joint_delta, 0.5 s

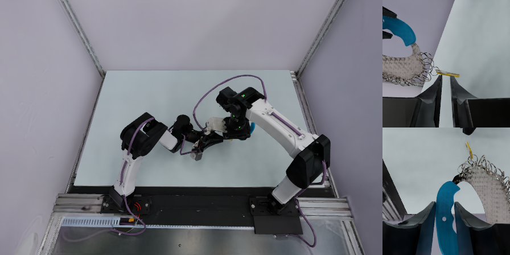R joints 36 94 89 -83 2 -58, 244 -168 182, 5 -1 -100, 99 9 5, 27. L joints -38 126 52 66 70 73, 270 -94 87, -31 -95 -5, -38 17 -91, 10. Camera -171 14 939, 51 2 -86, 2 -100 -2

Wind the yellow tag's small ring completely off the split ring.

R471547568468431759473 L479466455562381406499
